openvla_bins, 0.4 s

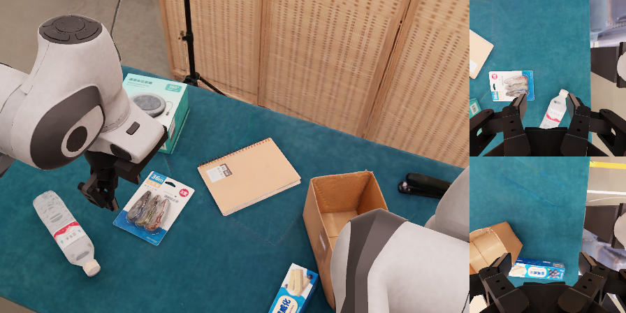R 249 220 705, -1 61 79, -35 74 -57, 85. L -186 54 823, 0 61 79, -48 69 -54, 51. Camera 1001, 0 -60 -80

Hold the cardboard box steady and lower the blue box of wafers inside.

115 128 148 129 110 106 255 163 123 144 113 151 139 95
